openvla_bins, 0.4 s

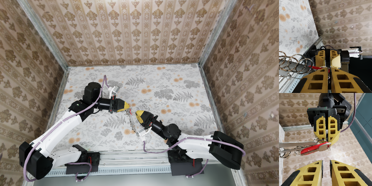R -7 103 763, -81 -59 1, 26 -38 -89, 12. L -64 70 758, 96 14 23, 26 -35 -90, 3. Camera 973, -1 -53 -85

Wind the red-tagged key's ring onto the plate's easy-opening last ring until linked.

128 128 127 128 128 128 34 128 128 128 128 128 128 0
